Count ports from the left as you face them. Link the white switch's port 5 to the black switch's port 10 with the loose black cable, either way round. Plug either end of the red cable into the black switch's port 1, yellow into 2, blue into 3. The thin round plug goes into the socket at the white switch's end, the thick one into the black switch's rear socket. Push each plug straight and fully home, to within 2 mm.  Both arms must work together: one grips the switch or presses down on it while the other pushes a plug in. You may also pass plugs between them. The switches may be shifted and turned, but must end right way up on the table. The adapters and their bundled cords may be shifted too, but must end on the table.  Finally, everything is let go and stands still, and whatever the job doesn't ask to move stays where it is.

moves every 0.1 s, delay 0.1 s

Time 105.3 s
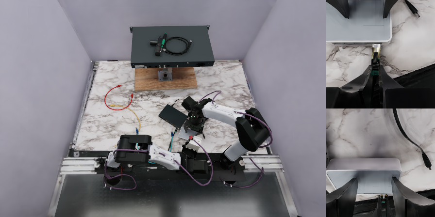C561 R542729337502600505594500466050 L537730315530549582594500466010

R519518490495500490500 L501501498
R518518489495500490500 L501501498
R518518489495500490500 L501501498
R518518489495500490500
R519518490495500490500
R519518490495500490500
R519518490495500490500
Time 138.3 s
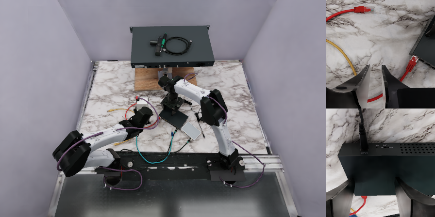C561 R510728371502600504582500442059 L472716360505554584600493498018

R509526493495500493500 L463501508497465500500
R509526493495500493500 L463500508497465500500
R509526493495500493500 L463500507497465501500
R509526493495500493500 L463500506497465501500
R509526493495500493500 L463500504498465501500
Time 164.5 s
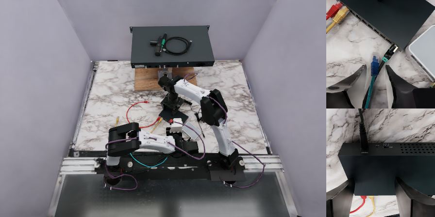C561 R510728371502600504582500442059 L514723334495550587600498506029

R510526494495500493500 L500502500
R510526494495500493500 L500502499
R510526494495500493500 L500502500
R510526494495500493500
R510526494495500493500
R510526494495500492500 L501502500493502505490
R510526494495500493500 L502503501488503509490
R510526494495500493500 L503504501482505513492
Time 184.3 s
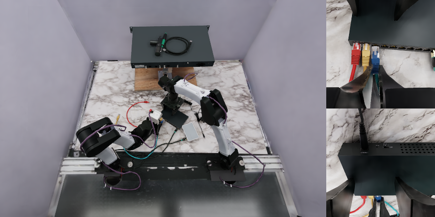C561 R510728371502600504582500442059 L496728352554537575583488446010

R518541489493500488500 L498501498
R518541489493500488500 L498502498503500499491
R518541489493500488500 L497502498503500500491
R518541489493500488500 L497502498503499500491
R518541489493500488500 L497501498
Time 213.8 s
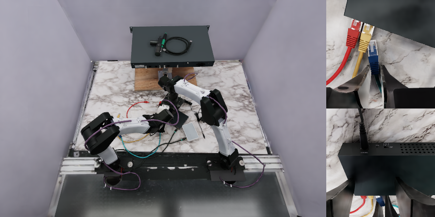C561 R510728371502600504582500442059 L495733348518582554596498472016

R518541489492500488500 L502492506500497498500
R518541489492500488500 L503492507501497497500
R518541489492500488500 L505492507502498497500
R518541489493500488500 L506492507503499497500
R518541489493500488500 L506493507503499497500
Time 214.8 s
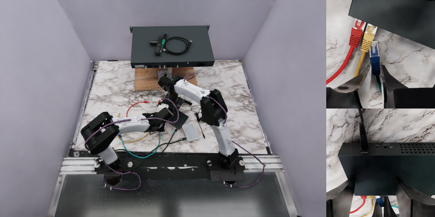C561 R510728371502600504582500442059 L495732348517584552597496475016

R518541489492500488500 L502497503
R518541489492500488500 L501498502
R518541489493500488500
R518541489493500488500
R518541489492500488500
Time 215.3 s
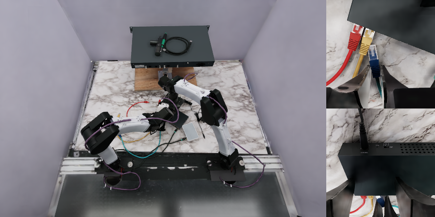C561 R510728371502600504582500442059 L496731349518582554597495475016

R518541489492500488500
R518541489493500488500
R518541489493500488500 L501500498500498501500
R518541489493500488500 L502500497501495501500
R518541489492500488500 L503501496502492501500
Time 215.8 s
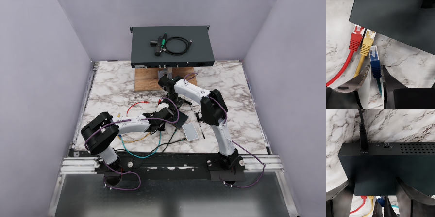C561 R510728371502600504582500442059 L496731349517582555597496476016

R518541489492500488500 L504503494502491502500
R518541489492500488500 L502505493501490503500
R518541489493500488500 L500508493501489504500
R518541489493500488500 L497509495500491504513
R518541489492500488500 L495508495499493504513
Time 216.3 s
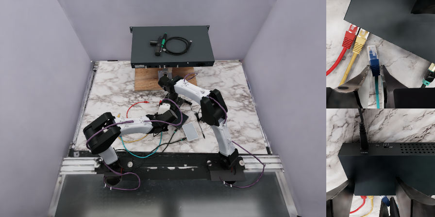C561 R510728371502600504582500442059 L499730349513579560599496484017

R518541489492500488500 L493508497498496504510
R518541489493500488500 L494507497498497503500
R518541489493500488500 L495507497498498503500
R518541489492500488500 L495507496498498503500
R518541489492500488500 L495504497498496503500
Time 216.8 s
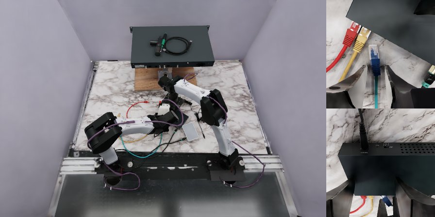C561 R510728371502600504582500442059 L499730348510579561599496488028

R518541489493500488500 L497500497498494503500
R518541489493500488500 L500497498499495501500
R518541489492500488500 L500498498500496501500
R518541489492500488500 L498501498
R518541489492500488500 L497502498
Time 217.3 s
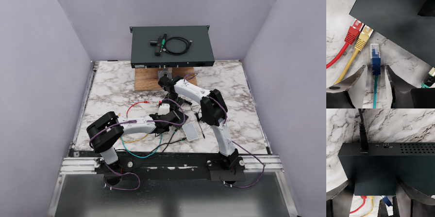C561 R510728371502600504582500442059 L499730348506580560600498494028

R518541489493500488500 L498501499
R518541489493500488500
R518541489493500488500
R518541489492500488500
R518541489492500488500
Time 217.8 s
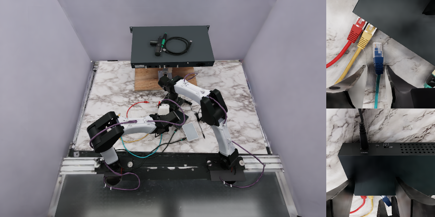C561 R510728371502600504582500442059 L498730348504580560600499495028

R513531492494500491500
R509520495496500494500
R505510498498500497500
R501500500500500500500
R501496500
R502493500
R509492501
R516491502
R523492503 L501500500499501504500
R530492503500500499500 L501500500498502507500
R528492504 L501500500498502507500
R526493505 L498500499497502509500
R523493504 L495501499497502511500
R520494503 L495501499497502510500
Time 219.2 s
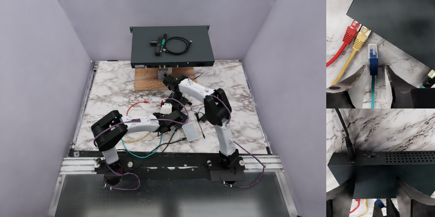C561 R516728372502600502581500441059 L500730348500581559600504494028

R518498503 L494501498497503511500
R514500503 L492501497497503511500
R512502503501499497500 L493500498497504511500
R511505503501499497500 L494500499497504511500
R511508503501499497500 L494501499497504512500
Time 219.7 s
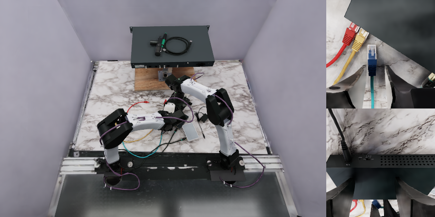C561 R518728372501600503581501442059 L500730349493582556599513493028

R511510503501499497500 L494500499497504512500
R511510503501499497500 L494501498497504513500
R511510503500499497500 L492500498496504515500
R512511503500500496500 L492500498497503512500
R512510503500500496500 L491500497498503509500
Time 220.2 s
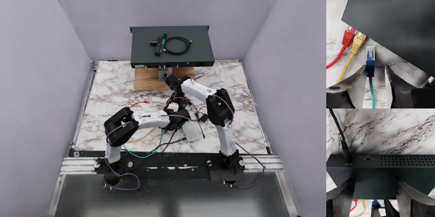C561 R518728372500600504581502442059 L501730349486583554597523490028

R511510503500500496500 L490500496498502507500
R511510503500500496500 L491499497499502505500
R511510503500500496500 L493499498499502504500
R511511503500500496500 L494500499499502503500
R512511503500500496500 L495500499499502503500
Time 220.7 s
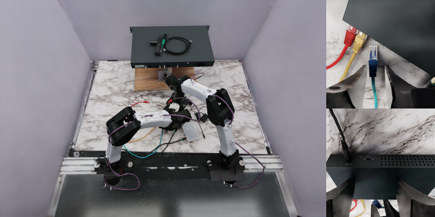C561 R518728372500600504581502442059 L501730349483583553596527489028

R511510503500500496500 L496500499
R511510503500500496500 L497500499
R511511503500500496500 L498500500
R511510503500500496500
R511510503500500496500
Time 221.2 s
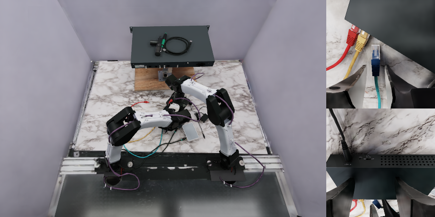C561 R518728372500600504581502442059 L500729349482583553595529487028

R511510503500500496500
R511510503500500496500 L499500500500499500472
R511511503500500496500 L499500500500499500472
R512510503500500496500 L499500500500499500482
R512511503500500496500 L500500500500499500490
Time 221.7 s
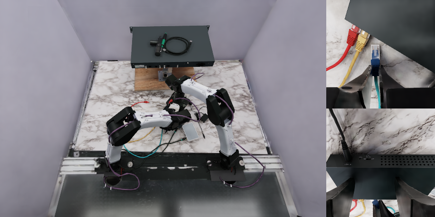C561 R518728372500600504581502442059 L500729349482583553595530486010

R511510503500500496500 L500500500500499499490
R511510503500500496500 L500500500500499499490
R511510503500500496500 L500497499503503496490
R511510503500500496500 L500494497506508492490
R511510503500500496500 L498492496508511488490
R511510503500500496500 L501490497509514486490
R511510503500500496500 L507490501510515484490
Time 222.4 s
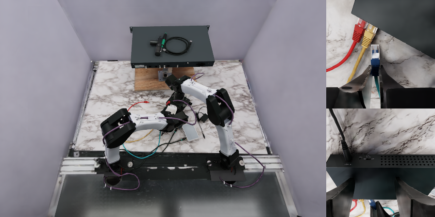C561 R518728372500600504581502442059 L495730347487581557595527483010

R511510503500500496500 L513491504512516482490
R511510503500500496500 L514493504512517482490
R511510503500500496500 L514493504512518482490
R511510503500500496500 L515493503511518482490
R511510503500500496500 L515492503511518482490
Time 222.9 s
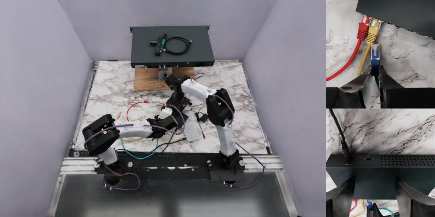C561 R518728372500600504581502442059 L493730346508574567594516471010

R511510503500500496500 L515492503511519482490
R511510503500500496500 L514493502511519482490
R511510503500500496500 L513493502511519482490
R511511503500500496500 L513492502511519482490
R511511503500500496500 L514492504509516486490
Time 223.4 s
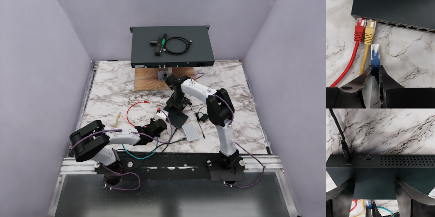C561 R518728372500600504581502442059 L493730346530563572590505457010

R511510503500500496500 L515492506507512490491
R511510503500500496500 L515492508505509493491
R511510503500500496500 L512495509504507495491
R511510503500500496500 L508500508502506497491
R511510503500500496500 L508502508502505497491
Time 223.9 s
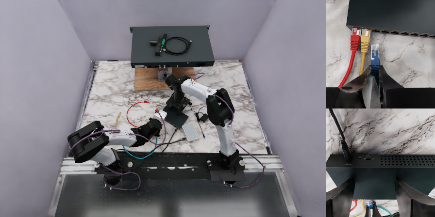C561 R518728372500600504581502442059 L494730348541556572587500450010

R511511503500500496500 L508500506502505497491
R511511503500500496500 L508498505502504497491
R511510503500500496500 L508496504502504497491
R512511503500500496500 L507495503502504496491
R511510503500500496500 L507495503502504497491
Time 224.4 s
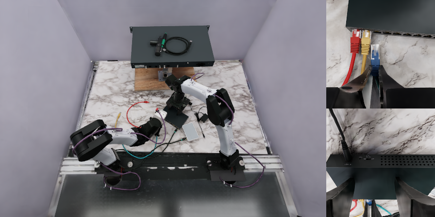C561 R518728372500600504581502442059 L494731349541557571586500450010

R511510503500500496500 L507495503502504497491
R511510503500500496500 L507496503502503497491
R511510503500500496500 L505497502502502497491
R511510503500500496500 L504498501
R511510503500500496500 L502499500
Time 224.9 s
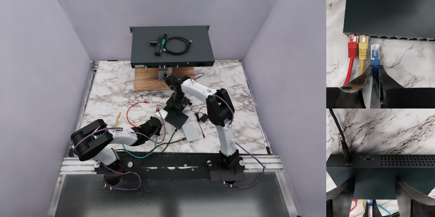C561 R518728372500600504581502442059 L496730350545555571585499447010

R511510503500500496500 L501499500
R511510503500500496500
R511510503500500496500
R511510503500500496500
R511510503500500496500
R512511503500500496500
R511510503500500496500
R511510503500500496500
R511511503500500496500
R511511503500500496500
R512510503500500496500
R512514501499500495500 L499501501
R513518499498500494500 L499502502
R514522497497500493500 L499502503
R515525495496500492500 L499502504
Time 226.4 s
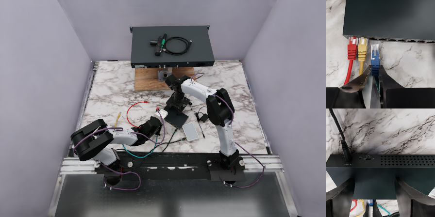C561 R518728372500600504581502442059 L496730350545554571585499447010

R516528494495500491500 L500501504
R517531493494500490500 L501500504
R517533492494500490500 L501499504
R518535491493500489500 L502499505
R519538490493500488500 L502498505
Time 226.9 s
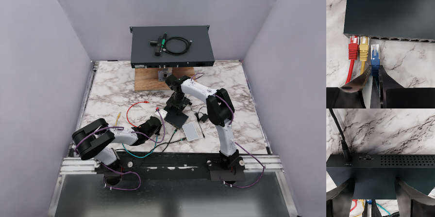C561 R518728372500600504581502442059 L496731351545555571585498447010

R519540488492500488500 L502499505
R519540488492500488500 L502498505
R519540488492500488500 L502497504
R520539488492500488500 L502497504
R520539489492500488500 L502497504
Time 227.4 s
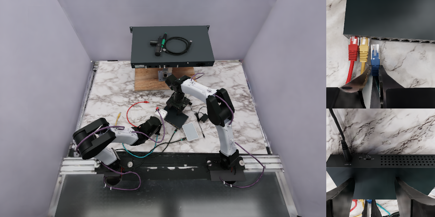C561 R518728372500600504581502442059 L496731351545555570585498447010

R520540489492500488500 L502497504
R519540488492500488500 L502497503
R519540488492500488500 L502497503
R519539488492500488500 L502497502
R519539488492500488500 L502497502
R520539489492500488500 L502497502
